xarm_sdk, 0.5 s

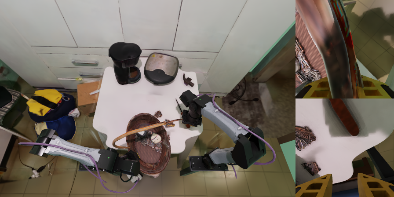R 198 -196 123, -1 -1 -100, -27 -96 1, 25. L 10 99 96, 25 -41 -87, -47 74 -49, 13. Camera -119 43 972, 49 -1 -87, 0 -100 1
right.set_servo_cartesian([197.9, -196.0, 123.3, 179.4, 0.5, -16.0])
right.set_gripper_position(233)
left.set_servo_cartesian([9.9, 99.5, 96.4, -150.9, -0.3, -147.9])
left.set_gripper_position(123)

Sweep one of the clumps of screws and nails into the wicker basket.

right.set_servo_cartesian([189.5, -177.5, 113.7, 179.5, 0.8, -17.6])
right.set_gripper_position(218)
left.set_servo_cartesian([-113.9, 89.0, 83.8, -152.5, 1.5, -159.4])
left.set_gripper_position(0)
